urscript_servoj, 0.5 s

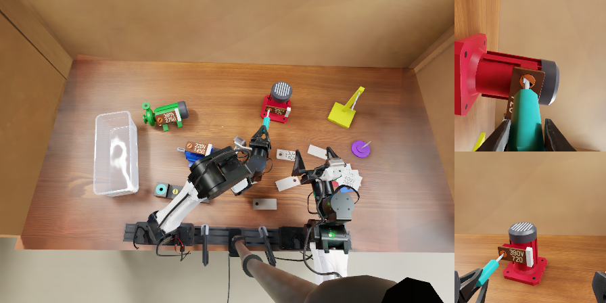R joints 0 1 2 1 -9 3, 242 -223 224, 99 15 3, 16 -99 -7, 95. L joints -56 136 52 83 -44 -101, 376 -92 95, 98 -20 -2, 5 19 98, 22. Camera -37 23 930, 36 2 -93, 4 -100 -1
servoj([0.0063, 0.0096, 0.0316, 0.0091, -0.1613, 0.0606]) # right
rq_move(0) # right
servoj([-0.9826, 2.3693, 0.9120, 1.4494, -0.7613, -1.7666]) # left
rq_move(197) # left

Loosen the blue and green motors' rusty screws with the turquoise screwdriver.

servoj([-1.0096, 2.3571, 0.8828, 1.4703, -0.7970, -1.7284]) # left
rq_move(255) # left
